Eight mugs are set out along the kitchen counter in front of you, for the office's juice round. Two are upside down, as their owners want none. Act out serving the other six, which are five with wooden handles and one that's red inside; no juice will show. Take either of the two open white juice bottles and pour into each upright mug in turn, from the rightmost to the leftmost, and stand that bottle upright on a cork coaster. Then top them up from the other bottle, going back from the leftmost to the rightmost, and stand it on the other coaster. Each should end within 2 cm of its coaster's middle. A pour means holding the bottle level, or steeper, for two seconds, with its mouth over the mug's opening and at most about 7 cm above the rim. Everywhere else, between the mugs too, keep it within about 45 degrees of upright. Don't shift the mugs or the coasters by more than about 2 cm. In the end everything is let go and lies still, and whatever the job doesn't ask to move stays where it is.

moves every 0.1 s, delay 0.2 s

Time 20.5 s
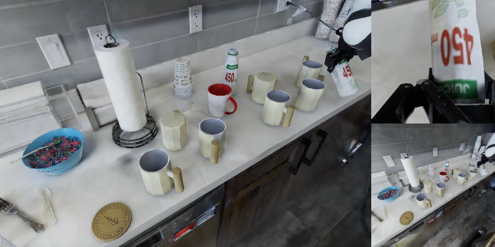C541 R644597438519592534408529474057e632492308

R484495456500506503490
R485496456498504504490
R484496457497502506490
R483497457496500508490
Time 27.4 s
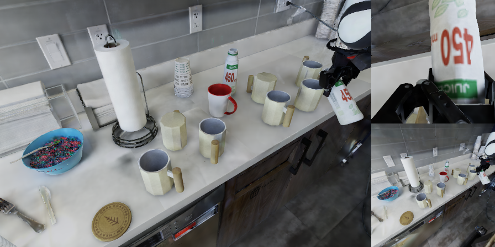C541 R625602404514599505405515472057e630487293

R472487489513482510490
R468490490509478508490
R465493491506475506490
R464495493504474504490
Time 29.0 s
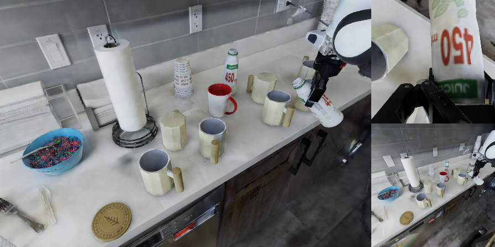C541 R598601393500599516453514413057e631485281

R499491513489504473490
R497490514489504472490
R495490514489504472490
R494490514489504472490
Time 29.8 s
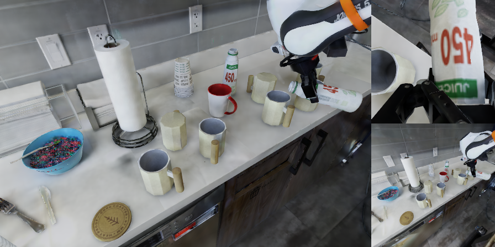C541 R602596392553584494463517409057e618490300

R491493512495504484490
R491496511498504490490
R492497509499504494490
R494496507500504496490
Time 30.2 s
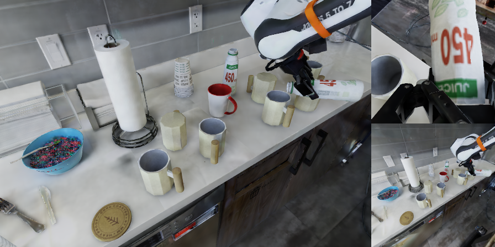C541 R601593393568572488466517407057e612495308

R494496506500504497490
R494497505500503497490
R493498505501503498490
R494500505
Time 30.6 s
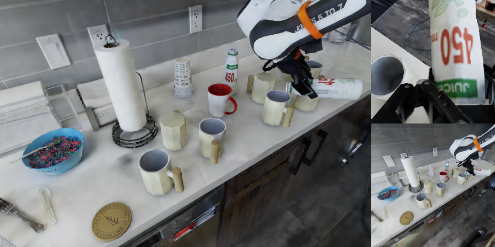C541 R601593394570570486465517408057e610497311

R495499504
R498499502
hold
hold
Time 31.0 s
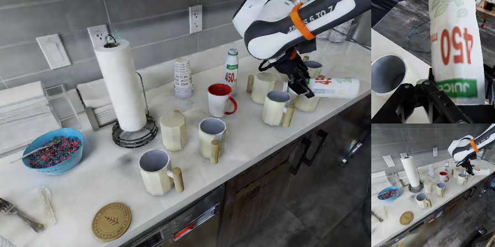C541 R599593396571569485463518409057e608498313

R501499499
R501499498
R501499498
R501499498
R501499498
R501499498
R501499498
R501499498
R501499498
R501500498
R501500498
R501501498
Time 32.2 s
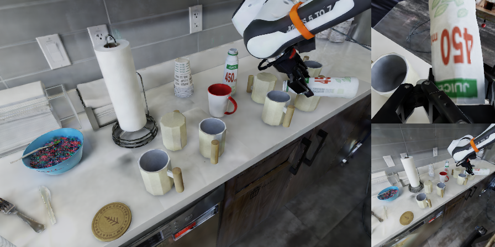C541 R599592396571569485463518409057e608498313

R501501498
R501501499
hold
hold
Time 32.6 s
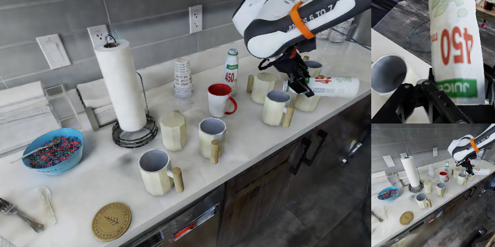C541 R599592396571569485463518409057e608498313

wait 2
R500505501502499506490
R500509500504499512490
R500513500507500519490
R502514499509500524490
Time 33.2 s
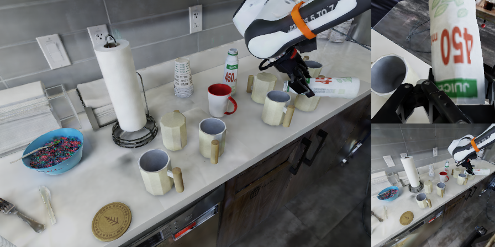C541 R599593396570570486463518409057e609497312

R502512498510500527490
R502511497510499528490
R501510496511499528490
R500510496511498528490
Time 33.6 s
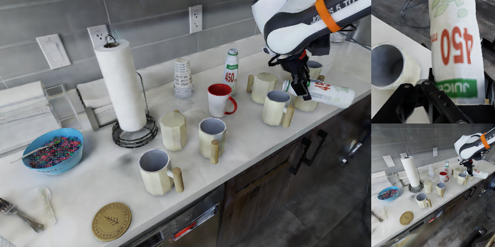C541 R599597397553585492458518411057e616493305

R498509496511498528490
R496508497511498528490
R495505498511498527490
R494503499511498527490
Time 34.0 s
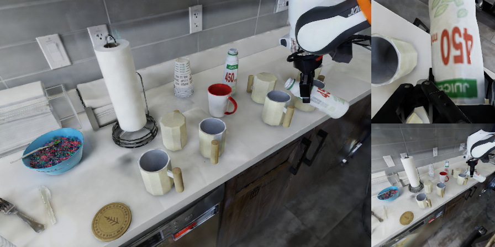C541 R598600397527596502453515413057e623488295

R492495499511499527490
R491488499511499527490
R487472486506503523490
R482458472501506518490
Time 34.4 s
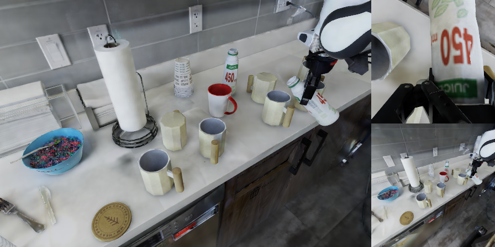C541 R596602397500599512449510415057e629485286

R474456466497507513490
R467459463494506511490
R465466465492507509490
R460477472492508508490
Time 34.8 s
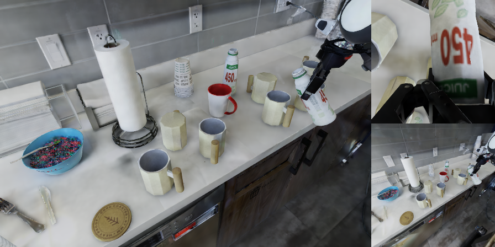C541 R591592391483598514443502418057e633485276

R455486479492508507490
R453491485492508507490
R451497496493509505490
R450501506494510504490
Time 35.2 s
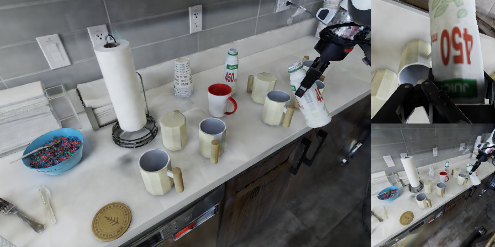C541 R580585382476597510437492423057e636485270

R449504515495510504490
R447509524496511503490
R446513531498513502490
R446515535498513501490
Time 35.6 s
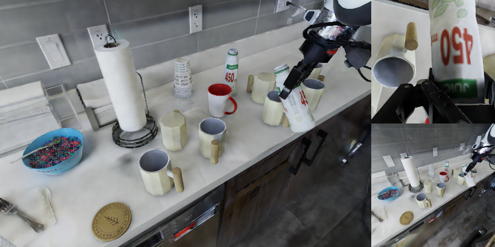C541 R568585379472596508431485429057e634485272

R445516536499514500490
R445516537499514500490
R447516537500514499490
R448517537500513499490
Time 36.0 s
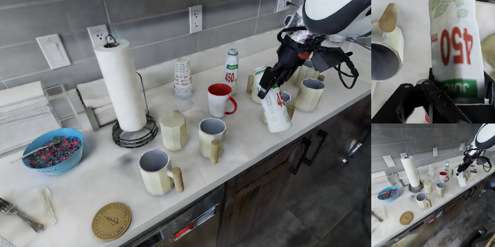C541 R555588385472596510422483439057e627485281

R448518536500513499490
R451521533496510499490
R453525530491508498490
R466524523484504498490
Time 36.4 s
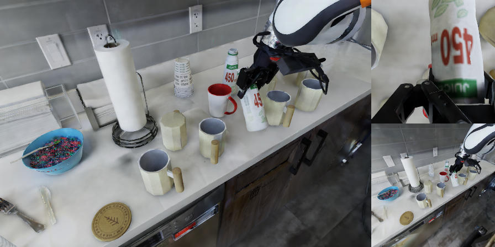C541 R543592391474596512415483450057e621487291

R478523514477500496490
R486514509473498497490
R490505507471496498490
R490496506471497500490
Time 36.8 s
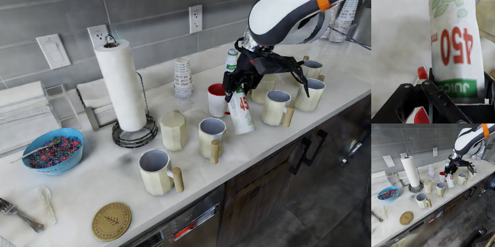C541 R536598393477597499412479457057e614491302

R488492506470498501490
R486491506470500502490
R484491507470501502490
R483492508471504503490
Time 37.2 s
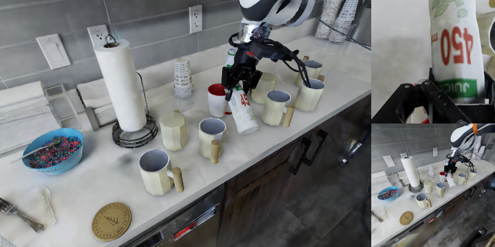C541 R536596391478593471412468464057e611497312

R482492509471506503490
R481492510471508503490
R481492510471509503490
R482493511474509503490
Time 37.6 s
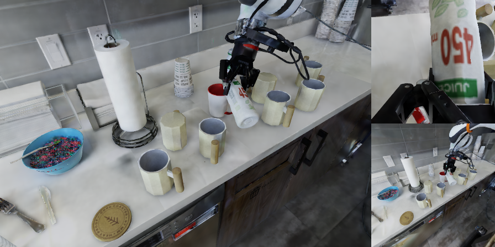C541 R533591389474581448412457478057e608506324

R484495511477508503490
R488498510484506502490
R491500509490503501490
R493500507494501500490
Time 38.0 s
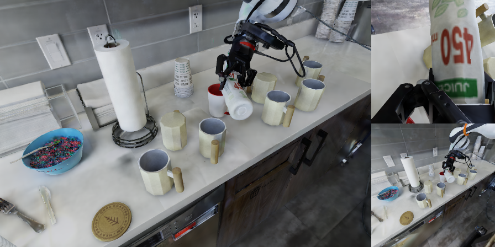C541 R530589390466566433413451496057e608516334

R494500506496500500490
R494500505497501499490
R495501505497501499490
R496502505
